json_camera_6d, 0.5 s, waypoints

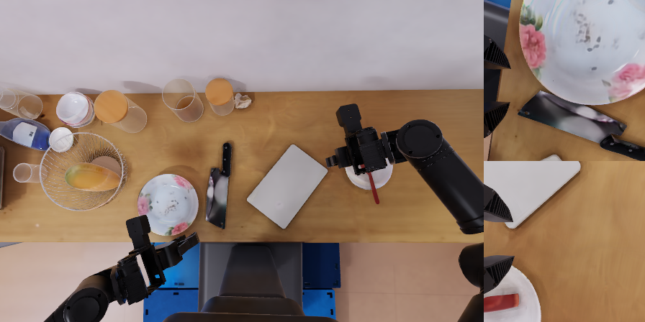R 299 -1 831, 3 12 99, 97 -22 0, 39. L -160 237 815, 37 -11 92, 86 -32 -39, 39. Camera 917, -3 -11 -99
{"right": {"position": [0.299, -0.001, 0.831], "rotation": [-0.221, -0.968, 0.121, 0.975, -0.223, -0.002], "gripper": 0.039}, "left": {"position": [-0.160, 0.237, 0.815], "rotation": [-0.339, -0.941, 0.023, 0.864, -0.320, -0.388], "gripper": 0.039}}

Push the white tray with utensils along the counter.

{"right": {"position": [0.263, -0.017, 0.842], "rotation": [-0.246, -0.962, 0.115, 0.969, -0.248, 0.000], "gripper": 0.045}, "left": {"position": [-0.089, 0.230, 0.811], "rotation": [-0.179, -0.983, 0.025, 0.931, -0.178, -0.318], "gripper": 0.044}}
